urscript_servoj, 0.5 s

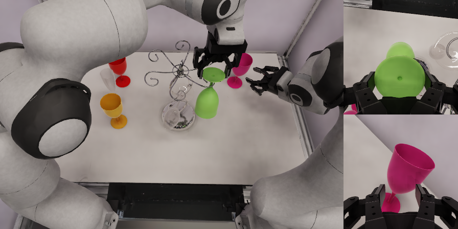R joints -12 19 -5 -137 112 122 136, 578 -327 133, 71 59 -37, 70 -60 39, 47. L joints -19 9 -27 -96 -3 95 83, 385 -107 365, -20 3 -98, -9 99 5, 72. Camera -98 9 947, 50 2 -87, 3 -100 -1
servoj([-0.2117, 0.3234, -0.0949, -2.3893, 1.9530, 2.1305, 2.3691]) # right
rq_move(115) # right
servoj([-0.3401, 0.1613, -0.4676, -1.6771, -0.0486, 1.6581, 1.4545]) # left
rq_move(38) # left

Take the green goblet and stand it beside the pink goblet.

servoj([-0.2156, 0.3044, -0.1011, -2.4143, 1.9571, 2.1106, 2.3211]) # right
rq_move(114) # right
servoj([-0.3347, 0.1215, -0.4597, -1.7085, -0.0829, 1.6669, 1.4375]) # left
rq_move(158) # left
